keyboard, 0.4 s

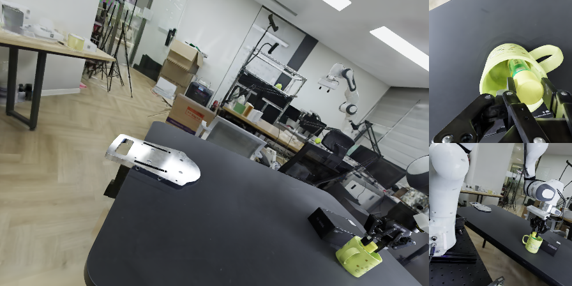R 699 223 389, 0 100 0, -97 0 25, 31. Camera 318, 19 35 92, 88 -48 0

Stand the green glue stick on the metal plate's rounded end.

> d1 r3 x31
